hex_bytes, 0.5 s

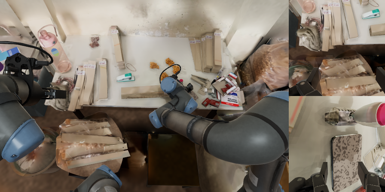R 268 924 535, 49 82 30, 69 -58 43, 50. L -323 527 306, -1 88 48, 100 3 -3, 88. Camera 958, 1 87 49, 100 -1 0

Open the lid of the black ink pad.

8057EB81E8008008006D6800800800800800800000
